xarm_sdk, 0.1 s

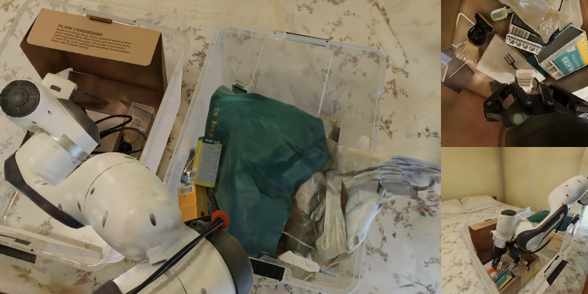R 543 603 -3, 19 18 -96, -65 76 2, 44. Camera 267 132 958, 32 8 -94, 25 -97 0
arm.set_servo_cartesian([543.4, 603.3, -2.8, 178.8, 15.2, -140.1])
arm.set_gripper_position(427)

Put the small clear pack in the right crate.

arm.set_servo_cartesian([532.2, 579.2, 86.8, 179.0, 14.8, -143.0])
arm.set_gripper_position(42)
